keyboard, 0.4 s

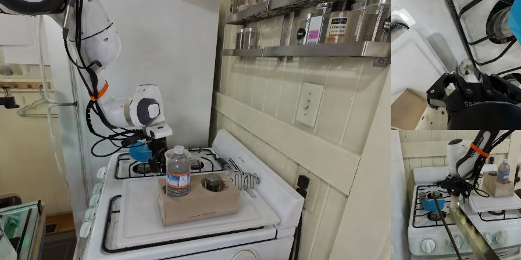R -105 447 742, 16 99 -6, 22 2 97, 50. Camera 492, 2 32 95, 100 -6 0

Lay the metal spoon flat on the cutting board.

-
